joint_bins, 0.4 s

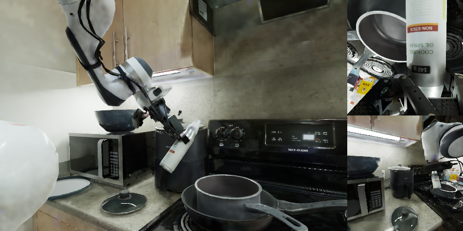R joints 33 -2 -18 -123 -45 118 82, 561 5 225, 22 -58 -79, 72 64 -27, 47. Camera -26 -313 318, 85 52 0, 52 -85 -3

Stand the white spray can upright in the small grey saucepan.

123 120 128 111 73 124 191 23
